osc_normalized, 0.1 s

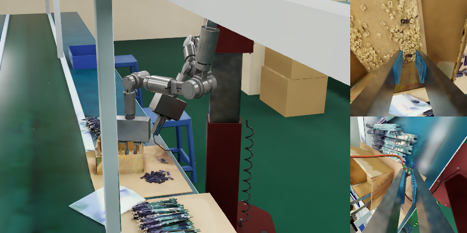R 264 -15 62, 43 22 -87, -70 -53 -48, 8. L 340 223 45, 0 0 -100, -99 10 0, 22. Base. Camera 132 1939 845, 2 -94 -34, -100 -3 0

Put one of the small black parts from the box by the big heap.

[0.000, 0.000, 0.000, 0.000, 0.000, 0.000, 0.93, -0.007, 0.000, -0.016, 0.000, 0.000, 0.000, 0.39, 0.000, 0.000, 0.000]
